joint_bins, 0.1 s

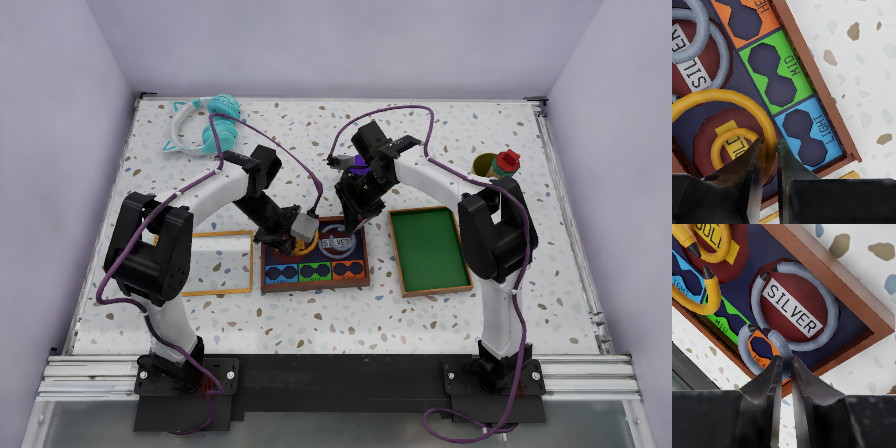R joints 32 118 92 -49 -28 -2, 308 -20 70, -7 51 -86, 58 -68 -45, 9. L joints -22 104 71 -61 41 91, 254 108 72, -30 -59 -75, -92 40 5, 9. Camera -170 24 964, 48 -1 -88, 0 -100 1

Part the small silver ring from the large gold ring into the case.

128 128 127 129 128 128 0 133 135 133 119 130 132 0
